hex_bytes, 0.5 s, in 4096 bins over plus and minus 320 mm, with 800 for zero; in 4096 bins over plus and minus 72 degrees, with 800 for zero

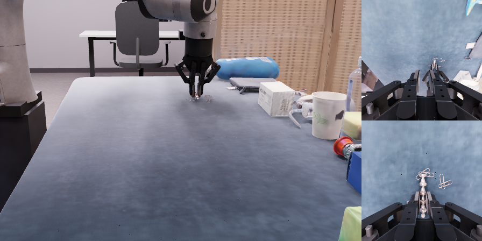R 47 232 1084, -2 99 15, 99 0 15, 11. L -45 33 1327, 8 80 -59, 99 0 14, 17. Camera 258, 0 29 96, 100 -2 0

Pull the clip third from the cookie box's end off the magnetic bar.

7FE803804807803801B68800800800800800800CD6
